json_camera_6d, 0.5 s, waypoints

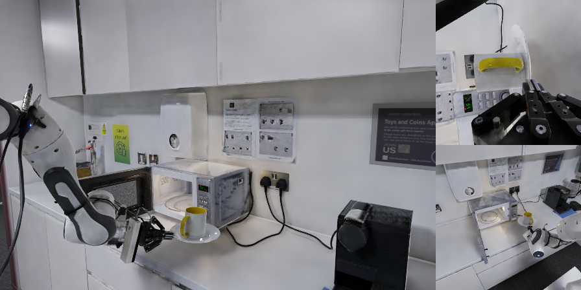R -170 326 1010, 87 21 45, -24 97 2, 2. Camera 551, -1 -99 -13
{"arm": {"position": [-0.170, 0.326, 1.010], "rotation": [0.438, 0.124, -0.890, -0.243, 0.970, 0.016], "gripper": 0.002}}

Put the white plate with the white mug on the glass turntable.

{"arm": {"position": [-0.198, 0.325, 1.020], "rotation": [0.447, 0.117, -0.887, -0.236, 0.972, 0.010], "gripper": 0.000}}
